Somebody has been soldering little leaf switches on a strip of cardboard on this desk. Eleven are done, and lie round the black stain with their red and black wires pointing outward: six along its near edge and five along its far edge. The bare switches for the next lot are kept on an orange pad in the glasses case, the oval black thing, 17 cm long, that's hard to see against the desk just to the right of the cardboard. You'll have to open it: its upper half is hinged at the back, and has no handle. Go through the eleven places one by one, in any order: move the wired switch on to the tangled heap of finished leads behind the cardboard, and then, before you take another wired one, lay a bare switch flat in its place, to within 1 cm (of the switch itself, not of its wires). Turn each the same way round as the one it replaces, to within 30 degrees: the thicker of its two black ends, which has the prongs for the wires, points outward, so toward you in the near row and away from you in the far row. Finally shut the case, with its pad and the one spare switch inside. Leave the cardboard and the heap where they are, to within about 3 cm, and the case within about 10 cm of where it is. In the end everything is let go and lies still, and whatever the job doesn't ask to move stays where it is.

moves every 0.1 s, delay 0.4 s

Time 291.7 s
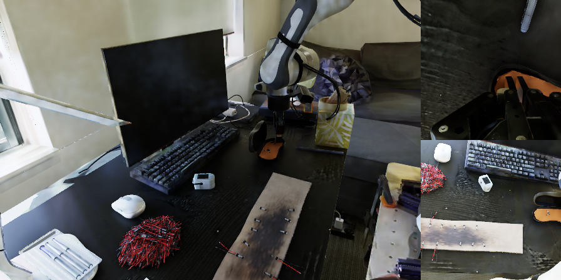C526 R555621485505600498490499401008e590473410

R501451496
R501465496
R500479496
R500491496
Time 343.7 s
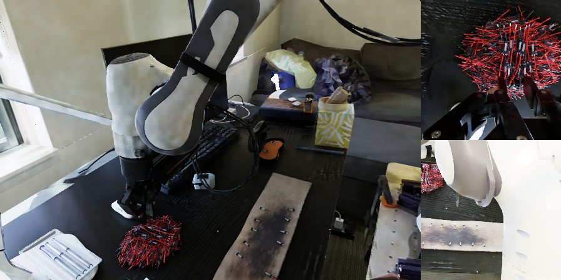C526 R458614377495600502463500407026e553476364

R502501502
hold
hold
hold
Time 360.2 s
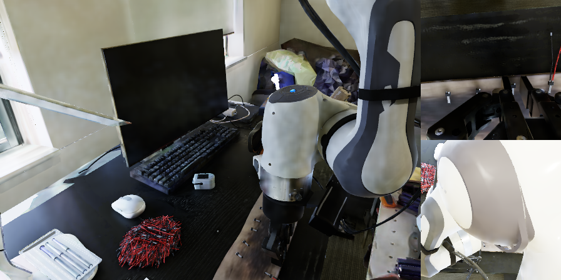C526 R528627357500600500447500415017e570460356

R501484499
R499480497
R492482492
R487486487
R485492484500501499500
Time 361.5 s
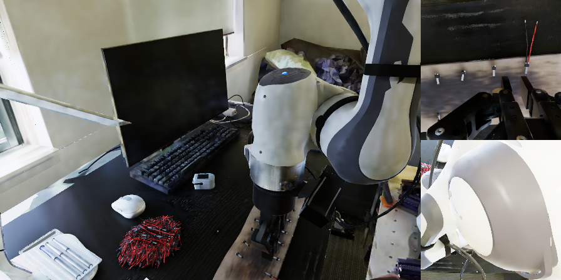C526 R522619354499600501447500415017e578456355

R491505490
R493506491
R496507492
R497507492
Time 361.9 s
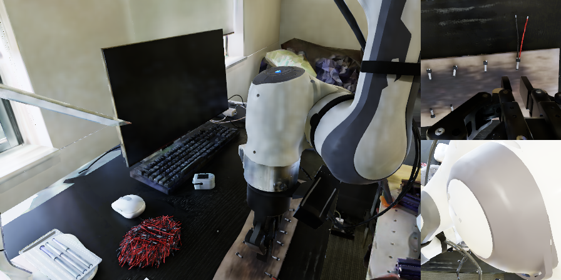C526 R520618352499600500447500415017e578456354

R497508492
R497507493
R497506495
R498504498
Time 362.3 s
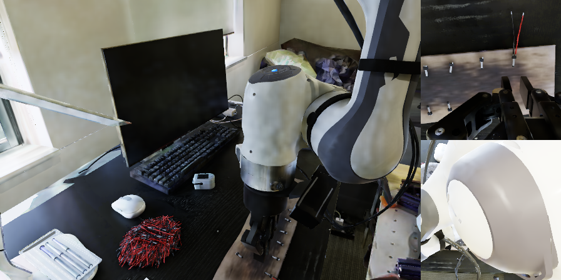C526 R519618351499600500447500415017e577456354

hold
hold
R501498501
R501498501
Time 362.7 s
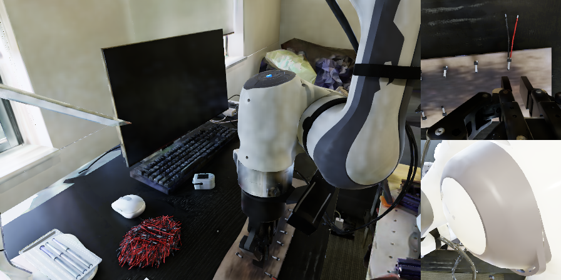C526 R518620350501600500446500416017e575457354

R501498500
R501498501
R501498501
R501498500
R501498501
R501498501
R510504497501501500500
R520510493
R519514493
R513516495
R505516499500502502500
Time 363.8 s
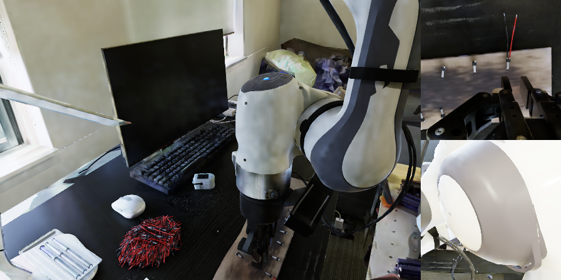C526 R518620349501600500446500416017e574458353

R500517502500502503500
R499516503500502503500
R498514503500502503500
R498512503500502502500
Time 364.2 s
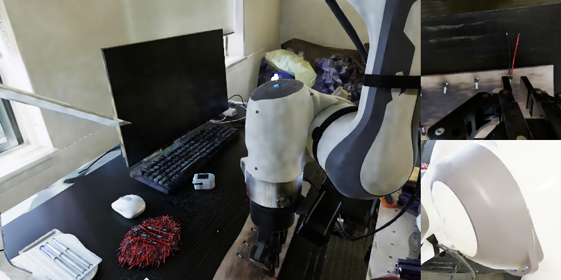C526 R523623347503600500446502416017e574458352

R497509502
R496507502500502502500
R495506502500502503500
R495506502500502503500
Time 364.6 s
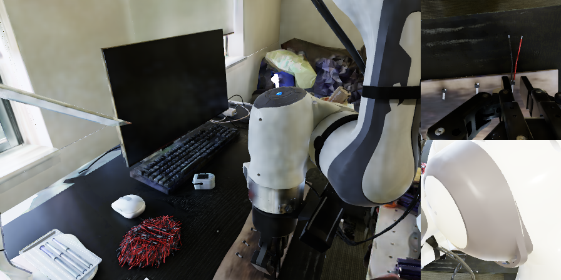C526 R524625347503600500446501416017e571460352

R495506502500502503500
R497506502
R499505501
R499503501500500500483
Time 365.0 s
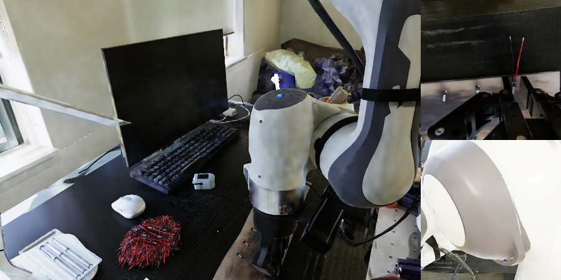C526 R523625347502600500445501416017e570460351

R499501500500500500483
R499500500500499500486
R499500499500499500495
R499500499500499500495
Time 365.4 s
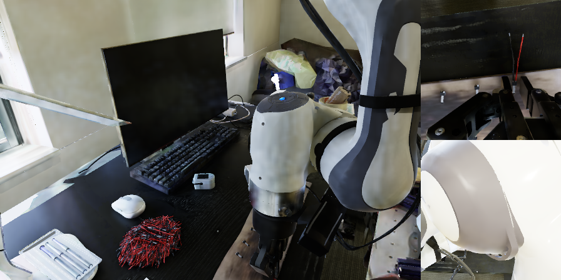C526 R523627348500600500444500417014e569461351

R499500500500500500495
hold
hold
hold
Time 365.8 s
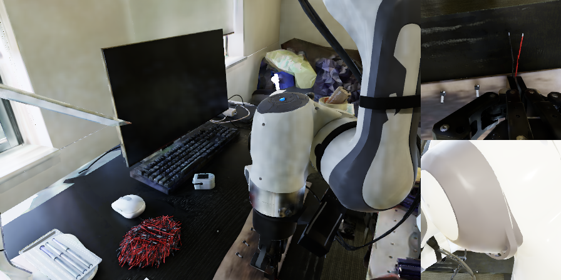C526 R523627348500600500444500417004e569461351

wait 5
R501497500
R501494500
R501486500
R501478499
R498471501
R496467502
R499472502
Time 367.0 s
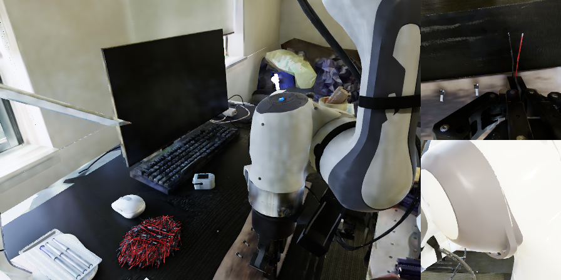C526 R522627348500600500444500417004e569461352

R502479501
R505486500
R507490499
R508492499500498498495
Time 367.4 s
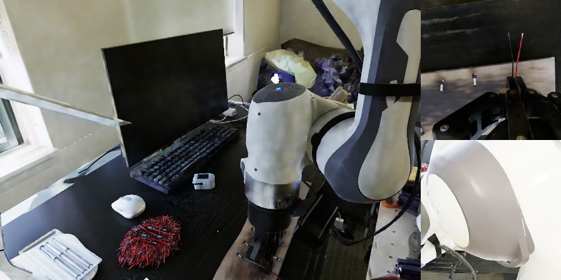C526 R520622348499600500443499418004e573459352

R507493499
R506494499
R505496500
R503498500
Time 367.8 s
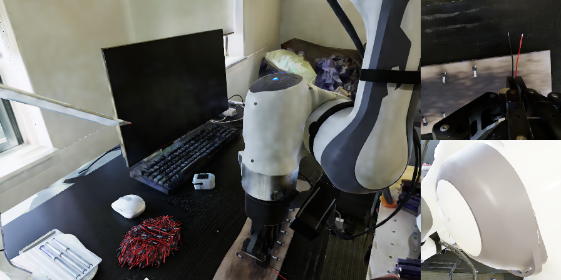C526 R519620349500600500443500418004e576457353

hold
hold
hold
hold
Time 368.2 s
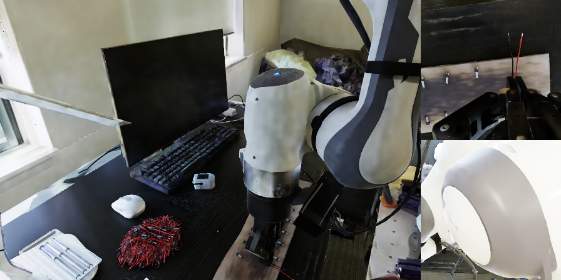C526 R521618348500600500444500417004e578456353

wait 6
R487500504500499500495
R475498508
R465497511500497500495
R458497513501497500495
R456499512501497500495
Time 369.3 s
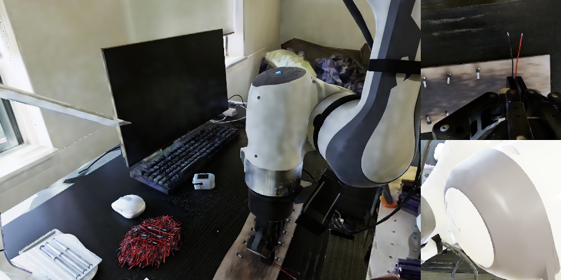C526 R521618349500600500445500417004e578456353

R456501512501496500495
R456502513501496500495
R457502514501496499495
R456502514501496499495
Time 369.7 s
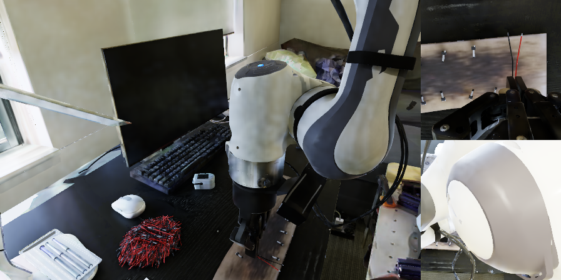C526 R511615352499600500447500415004e577457354

R456502514501496500495
R455504513501496500495
R456506513501496500495
R456508513501496499495
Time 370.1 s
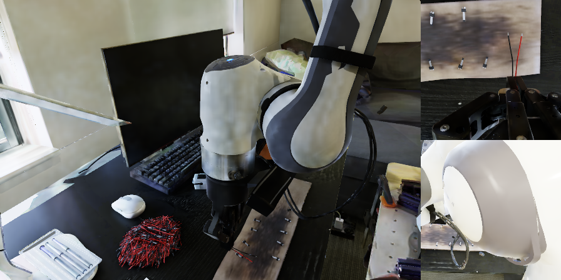C526 R500613356498600501450500413004e573459356

R455509513501496499495
R455510513501496499495
R454510512501495500495
R454510512501495500495
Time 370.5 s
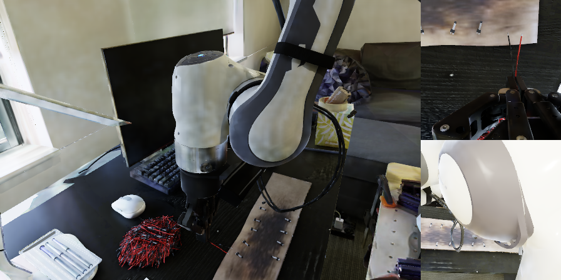C526 R488612360496600501453499412004e568462357

R455510512501495500495
R455512513501496499495
R454513513501496499495
R455515513501496500495
